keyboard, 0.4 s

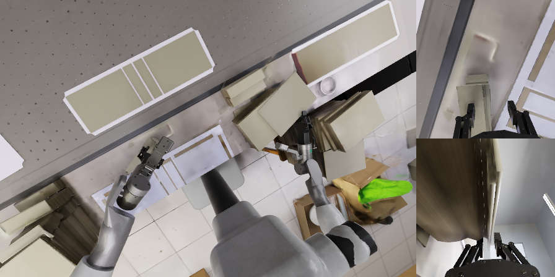R 560 739 -25, -16 0 99, 0 -100 0, 17. L -74 744 -178, 14 97 18, 80 0 -60, 52. Camera 810, 19 97 -17, 98 -19 0

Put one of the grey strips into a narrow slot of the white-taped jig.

R> a2 w7 L> f3
